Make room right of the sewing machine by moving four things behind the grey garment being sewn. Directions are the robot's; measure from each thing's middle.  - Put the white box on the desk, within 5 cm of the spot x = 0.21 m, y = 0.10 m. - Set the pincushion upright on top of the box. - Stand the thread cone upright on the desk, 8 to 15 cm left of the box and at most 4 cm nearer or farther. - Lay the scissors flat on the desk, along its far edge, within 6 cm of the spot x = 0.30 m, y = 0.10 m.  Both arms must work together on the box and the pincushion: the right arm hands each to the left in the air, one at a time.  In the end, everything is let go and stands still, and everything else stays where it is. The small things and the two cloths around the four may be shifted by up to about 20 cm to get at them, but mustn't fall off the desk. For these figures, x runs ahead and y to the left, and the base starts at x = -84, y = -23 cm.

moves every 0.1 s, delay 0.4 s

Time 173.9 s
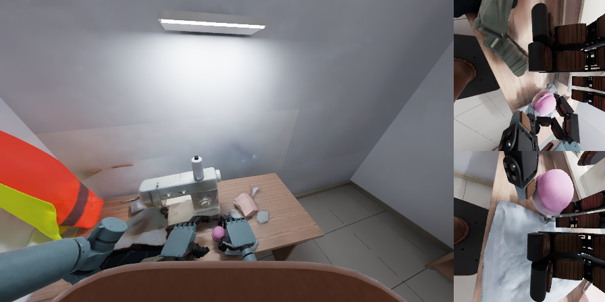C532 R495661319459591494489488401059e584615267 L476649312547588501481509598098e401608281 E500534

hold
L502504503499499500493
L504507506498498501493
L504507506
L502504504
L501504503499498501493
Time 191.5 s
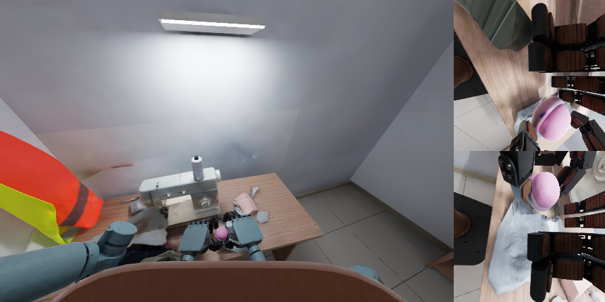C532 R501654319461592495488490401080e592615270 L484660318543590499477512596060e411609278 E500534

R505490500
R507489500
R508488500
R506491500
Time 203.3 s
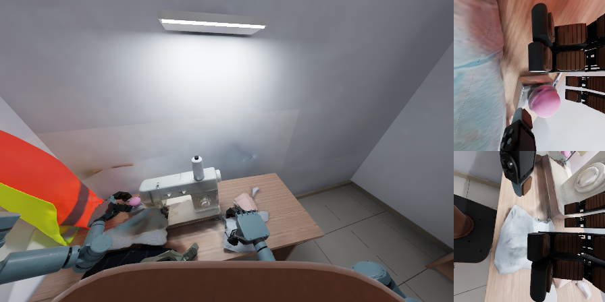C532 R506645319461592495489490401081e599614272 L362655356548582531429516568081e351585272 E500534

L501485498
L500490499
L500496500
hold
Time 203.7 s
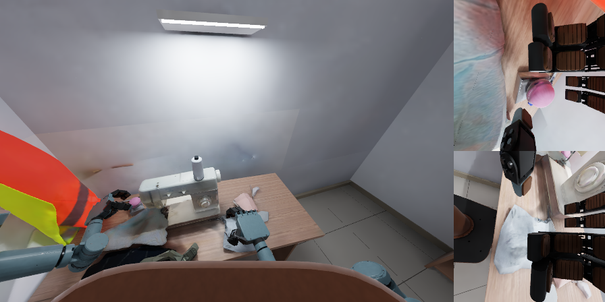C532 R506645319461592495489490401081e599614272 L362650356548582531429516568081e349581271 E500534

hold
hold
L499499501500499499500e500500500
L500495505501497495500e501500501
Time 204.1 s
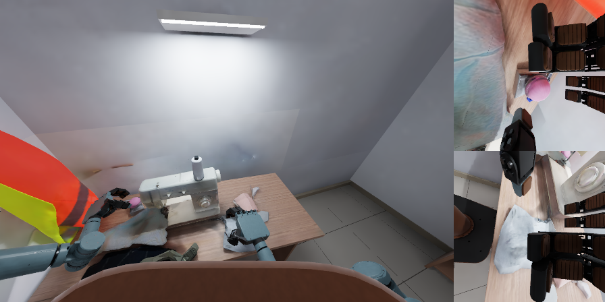C532 R506645319461592495489490401081e599614272 L363647355548582531429515568081e347579271 E500534

L500490511504494489500e502501502
L500485516506491484500e504502504
L500480520508489480500e505503505
L499475524510487476500e506503506
L499472525512485471500e507503507
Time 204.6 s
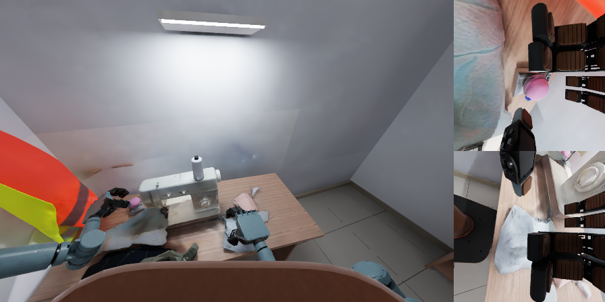C532 R506645319461592495489490401081e599614272 L362646356551579534427518566081e347579271 E500534

L499467526514483467500e508503509
L498464527515482464500e508503510
L498461526517482461500e509502510
L498460524519482458500e509501511
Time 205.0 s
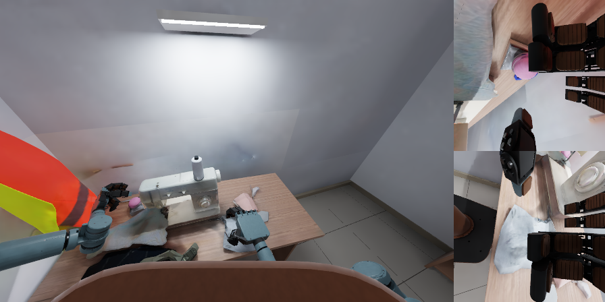C532 R506645319461592495489490401081e599614272 L361637365565553554425535556081e349580273 E500534

L499460522519482456500e510500513
L500460520519481454500e510499513
L503459518519482452500e511498514
L506460515519483450500e510497513
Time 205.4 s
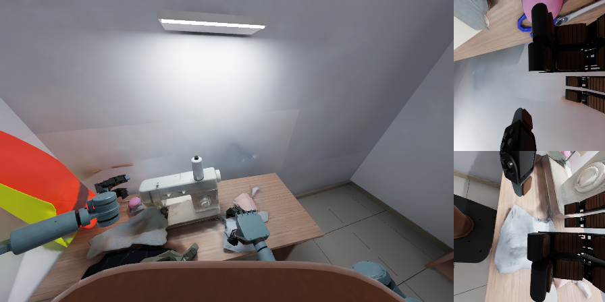C532 R506645319461592495489490401081e599614272 L360621376562499578439562549081e353581277 E500534

L509460513519484450500e510496513
L513460511517485450500e510494514
L517459509516487450500e509493513
L521457507515490451500e508493512
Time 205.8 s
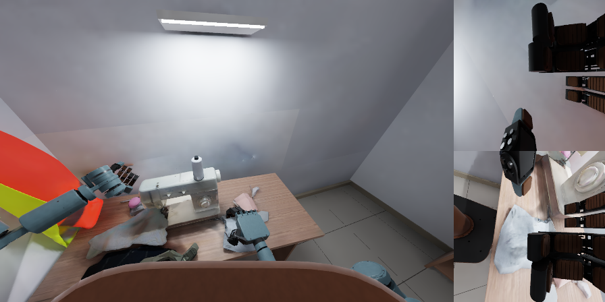C532 R506645319461592495489490401081e599614272 L361605384516445582475578558082e357580283 E500534

L524456505513493452500e508492511
L525454502511494454500e508492511
L526452500510496457500e507491511
L526451497509499460500e506491509
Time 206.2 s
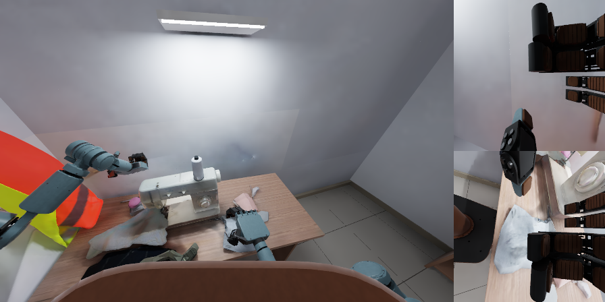C532 R506645319461592495489490401081e599614272 L367588388451439562516564575082e361578288 E500534

L524451494508501464500e505492507
L521453492507502468500e504493506
L518458491506503472500e503494505
L515463490505503477500e502495504
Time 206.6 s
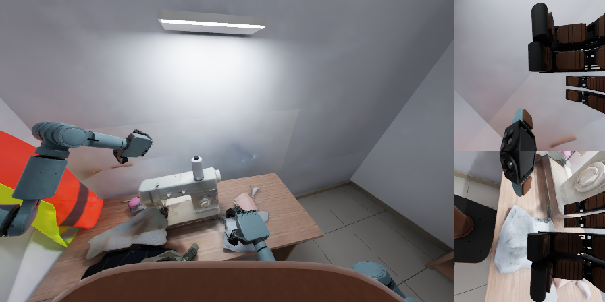C532 R506645319461592495489490401081e599614272 L378569388416477549542530586082e364574293 E500534

L511469491504503482500e502495503
L507477493503503487500e501497502
L504487496502502493500e501499501
L502494498e501500501
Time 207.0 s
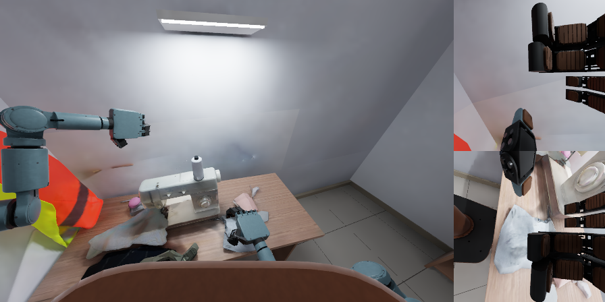C532 R506645319461592495489490401081e599614272 L386551385415513551551500586082e366571295 E500534

L501498499
hold
hold
hold
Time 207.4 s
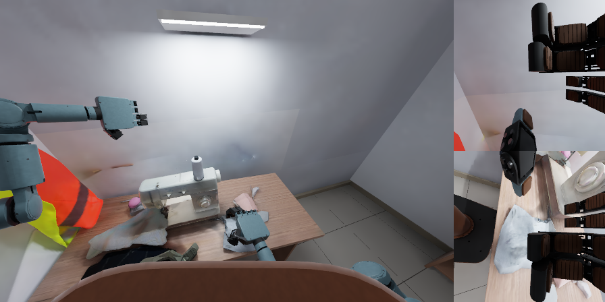C532 R506645319461592495489490401081e599614272 L389543382419524554553488584082e367570296 E500534

L517509501497504496500e507503503
L563531501489516488500e525511510
L615551491480530481500e547518516
L646555472474539476500e562522516
L648542453474540475500e566520510
L623525445478534479500e558516504
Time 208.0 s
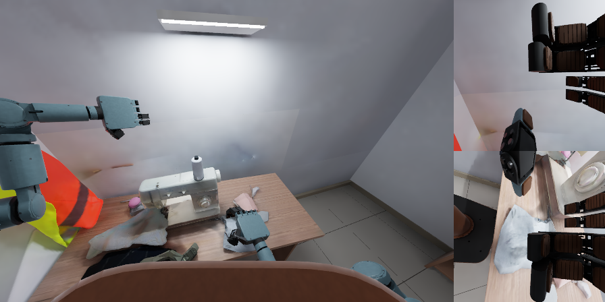C532 R506645319461592495489490401082e599614272 L396545382424530558557488581082e370571298 E500534

L576511459486522487500e538509501
L529503483494509495500e516503500
L505501497
hold
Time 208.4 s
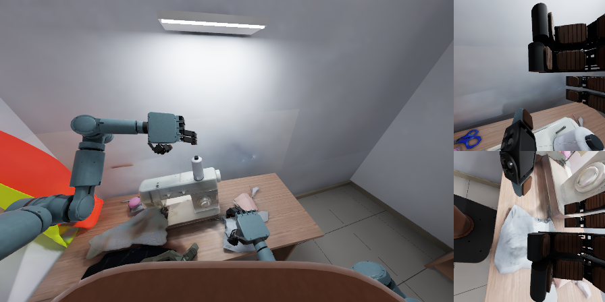C532 R506645319461592495489490401082e599614272 L453564368477570567588486545082e392578303 E500534

hold
hold
L498505502
L495510503
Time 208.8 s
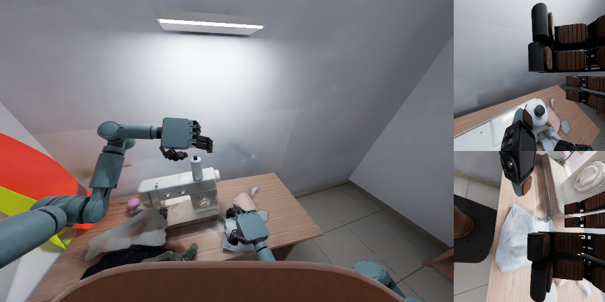C532 R506645319461592495489490401082e599614272 L466567361491578563592483534082e400580303 E500534

L495511503
L497511502
L498513500
L499511500
L500511500500500500495
L500513500501500500495
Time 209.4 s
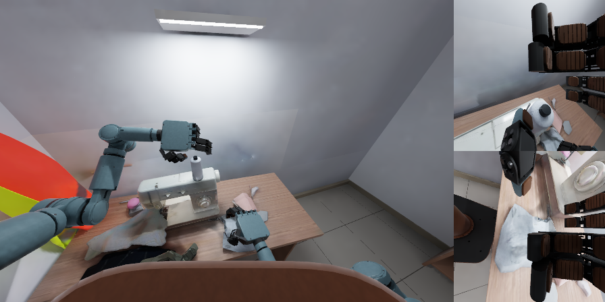C532 R506645319461592495489490401082e599614272 L465570362491577563592483534082e400582302 E500534

L500511500
L500510500499500500493
L500510500499500500492
L500507500
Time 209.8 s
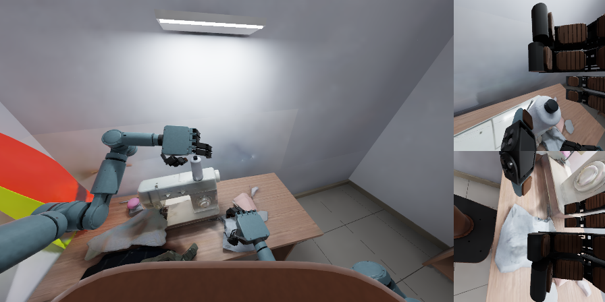C532 R506645319461592495489490401082e599614272 L464575362491577563593483534080e399585301 E500534

L500503500500500500468
L500501500500500500467
hold
hold
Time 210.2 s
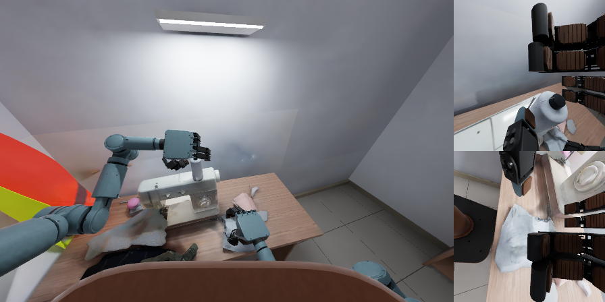C532 R506645319461592495489490401082e599614272 L464579362491577563593483534069e399587299 E500534

hold
hold
L500499500
hold
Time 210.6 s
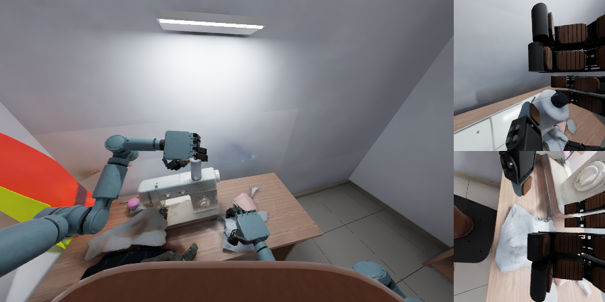C532 R506645319461592495489490401082e599614272 L464579362491577563592483534039e399588299 E500534

L500494500
L500490499
L500487499
L500485499
L499487499
L499488498
L500487497
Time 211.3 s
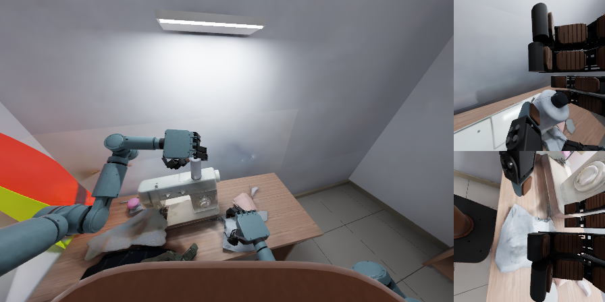C532 R506645319461592495489490401082e599614272 L464578362491578562592483534039e399587300 E500534

L500487498
L500493500
L500498500
hold
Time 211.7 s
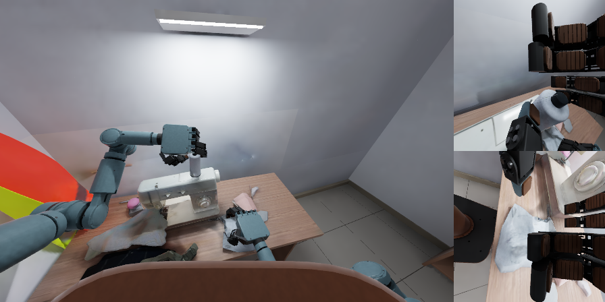C532 R506645319461592495489490401082e599614272 L464572361492578562592483534039e399584301 E500534

hold
hold
hold
hold
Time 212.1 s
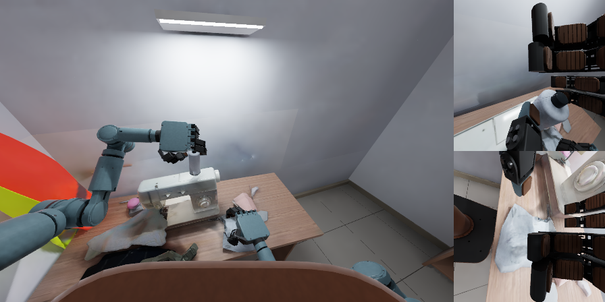C532 R506645319461592495489490401082e599614272 L464570361492578562592483534039e399582302 E500534

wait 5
L495498502500497499500e499503499
L481494506500491496500e495509496
L462490511499484493500e491516493
L443491514498477492500e488521490
L428493514498472491500e484525486
L419496509499469491500e482527483
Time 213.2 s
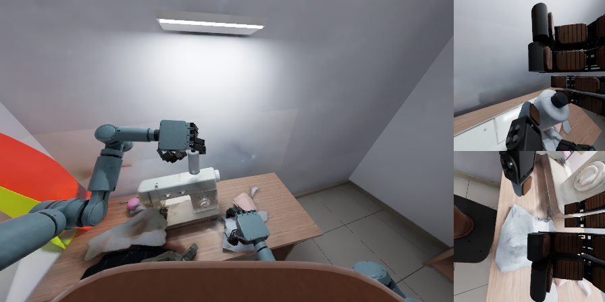C532 R506645319461592495489490401082e599614272 L462568361491578562591481537039e398584301 E500534

L418499503500468493500e482526482
L426501497500470495500e484521483
L442502494500476497500e487516485
L465502495500486498500e491510491
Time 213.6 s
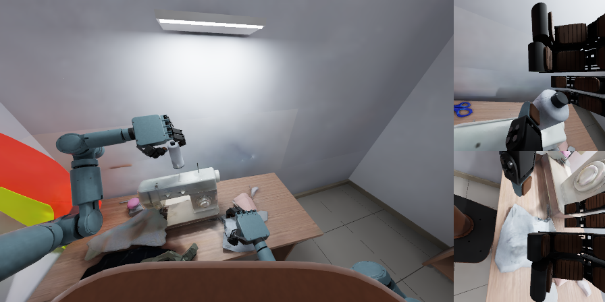C532 R506645319461592495489490401082e599614272 L436564366480582554569473567039e393592297 E500534

L486501498500495500500e497504496
L497501500
hold
hold
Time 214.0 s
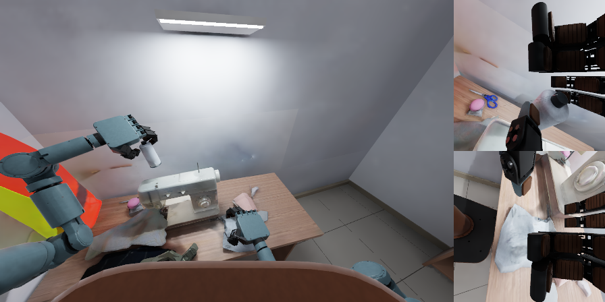C532 R506645319461592495489490401082e599614272 L409564365467584543536469588039e387600291 E500534

hold
hold
hold
hold
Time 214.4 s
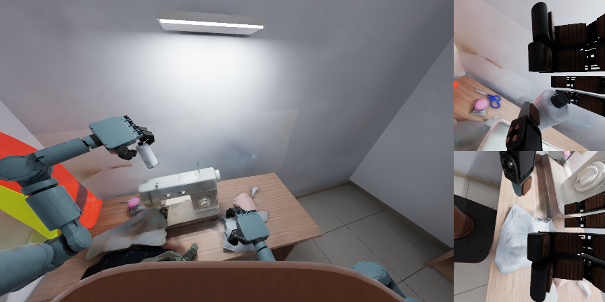C532 R506645319461592495489490401082e599614272 L407565365466584542534469589039e386601290 E500534

hold
hold
hold
hold
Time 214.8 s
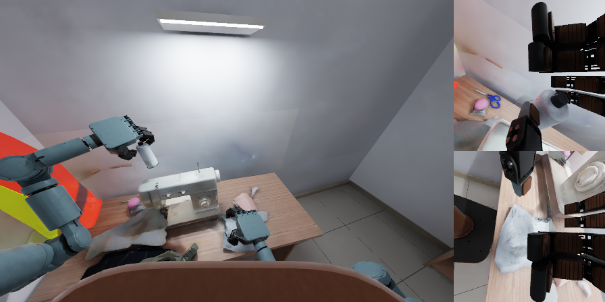C532 R506645319461592495489490401082e599614272 L407565365466584542534469589039e386601290 E500534

hold
hold
L499499502501499499500e503502499
L494498509504496497500e509507497
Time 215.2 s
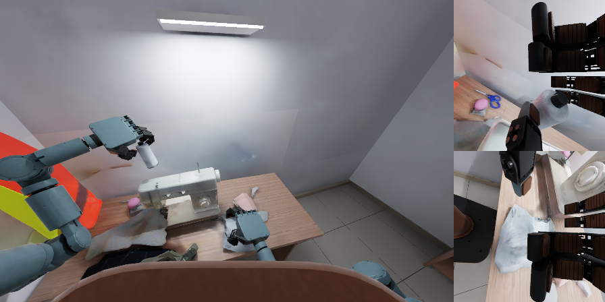C532 R506645319461592495489490401082e599614272 L407565365466584542534469589039e386601290 E500534

L486499518507491495500e518512494
L477503524509486493500e527517490
L465511525509481492500e533520486
L452523522507475492500e538520483
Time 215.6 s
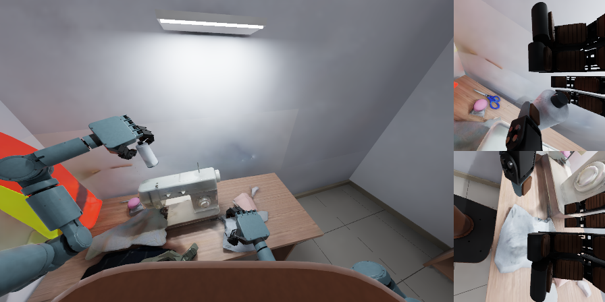C532 R506645319461592495489490401082e599614272 L406564366466583543532467589039e388602290 E500534

L441538515504471494500e542519480
L434554504499468496500e543516477
L432569489494466497500e543513476
L435578473489466499500e542509475
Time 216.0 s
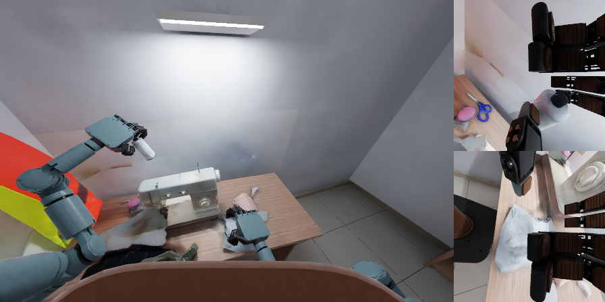C532 R506645319461592495489490401082e599614272 L393566376461580546506453588039e399608285 E500534

L443582459485469500500e538505477
L455577451483473502500e534502479
L467566451484478502500e528500482
L479550459487484501500e520499487
